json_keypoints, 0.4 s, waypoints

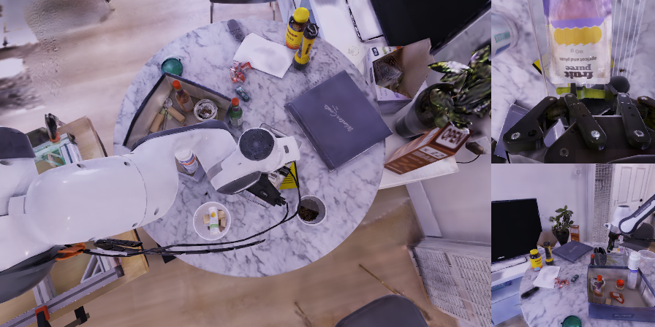R 658 -166 116, 20 -1 -98, -53 84 -11, 43. Camera 500 -288 942, 10 20 -98, 90 -44 0
{"arm": {"points": [633.9, -165.3, 233.7, 674.7, -192.8, 119.7, 641.5, -139.7, 112.5]}}

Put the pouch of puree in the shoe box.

{"arm": {"points": [617.4, -161.0, 261.0, 643.9, -168.6, 143.6, 631.4, -150.1, 141.8]}}
